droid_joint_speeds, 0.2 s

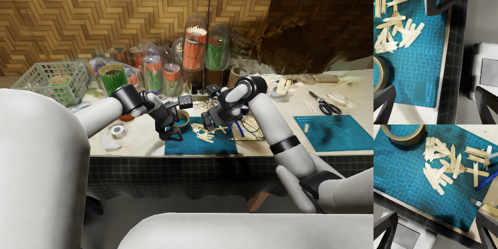R joints -15 9 -20 -110 36 89 19, 547 -53 148, 39 19 -90, 45 -89 1, 89. L joints -27 48 -36 -115 3 38 -58, 511 85 150, 10 -54 -84, -99 -14 -3, 89. Torso joints 621. Base. Camera 61 59 630, 70 -1 -71, 0 -100 1

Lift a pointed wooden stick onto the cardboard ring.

[0.00, 0.00, 0.00, 0.00, 0.00, 0.00, 0.00, 0.01, 0.00, 0.00, 0.00, 0.00, 0.00, 0.00, 0.00, 0.01, 0.000, 0.049, 0.011, -0.01]
